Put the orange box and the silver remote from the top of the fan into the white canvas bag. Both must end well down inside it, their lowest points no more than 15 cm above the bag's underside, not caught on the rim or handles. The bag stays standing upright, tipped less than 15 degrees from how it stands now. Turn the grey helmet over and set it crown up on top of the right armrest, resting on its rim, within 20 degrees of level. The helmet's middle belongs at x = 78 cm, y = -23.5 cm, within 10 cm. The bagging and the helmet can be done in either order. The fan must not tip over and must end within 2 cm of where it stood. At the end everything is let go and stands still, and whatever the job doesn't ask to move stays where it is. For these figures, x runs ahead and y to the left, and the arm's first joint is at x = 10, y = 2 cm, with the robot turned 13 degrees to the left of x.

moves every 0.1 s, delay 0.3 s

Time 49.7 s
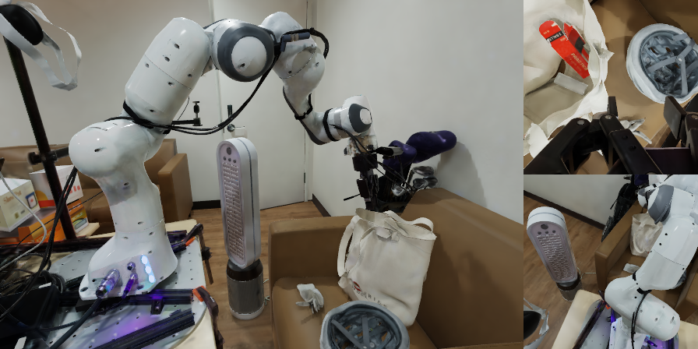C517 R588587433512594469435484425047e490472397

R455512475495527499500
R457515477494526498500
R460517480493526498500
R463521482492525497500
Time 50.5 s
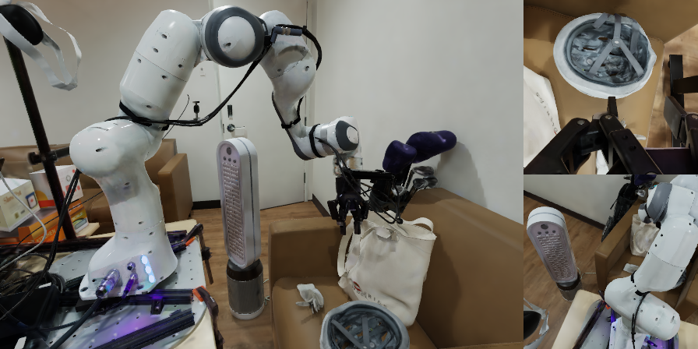C517 R566600414496590456405483474047e487467396

R480540492490524496500
R483543494489523495500
R487545495489523494500
R495532501491516496500
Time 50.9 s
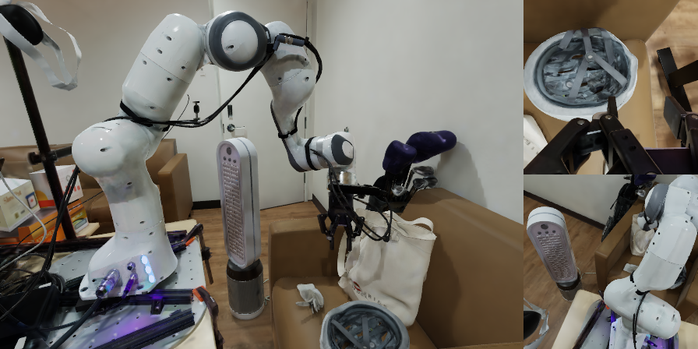C517 R557609407489586450401488502047e489470399

R498533503491514496500
R499535504491515496500
R500529505492512497500
R500532506494510498500
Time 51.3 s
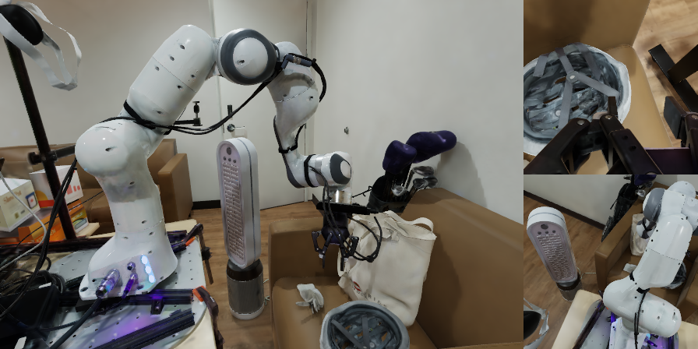C517 R551621403482582445403496525047e493477402

R500531508495507499500
R500529508496506500500
R500527509496505500500
R501519510498503501500
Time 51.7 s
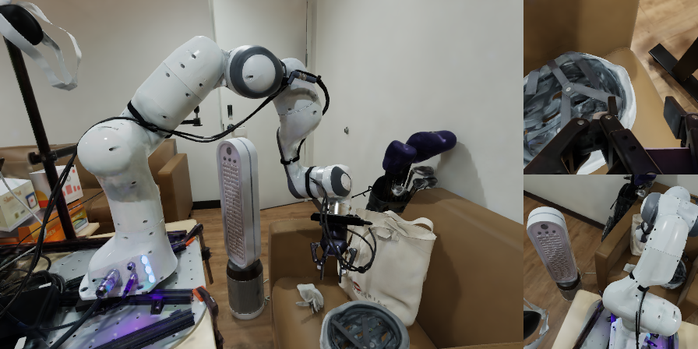C517 R550630401479579442407503537047e497484404

R502516511
R502513511499501502500
R502513511
R501513511
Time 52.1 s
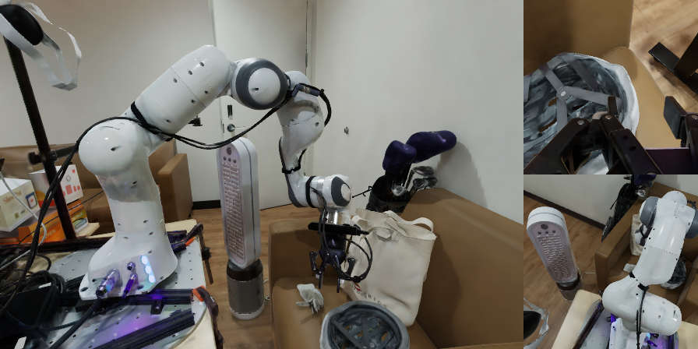C517 R549637400478577441409506542047e499490406

R501513511
R500513511500500502500
R501513511
R501511511
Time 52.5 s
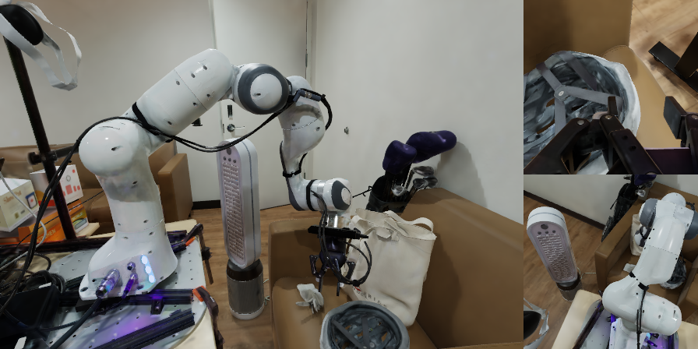C517 R549640400477577440410507543047e500493407

R502508512
R503506512
R503505512
R503504512
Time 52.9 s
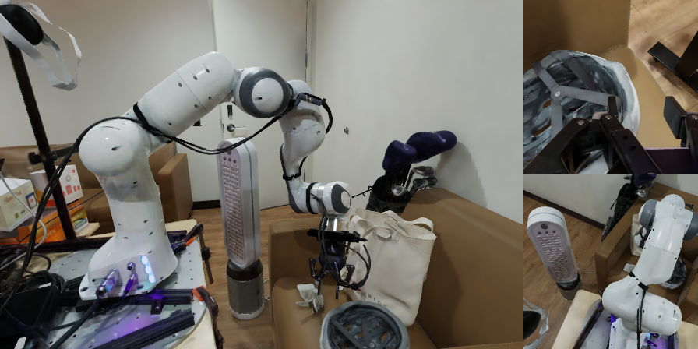C517 R548642399477577440410507543047e500495407

R502504512
R501504511
R500503508
R499501504
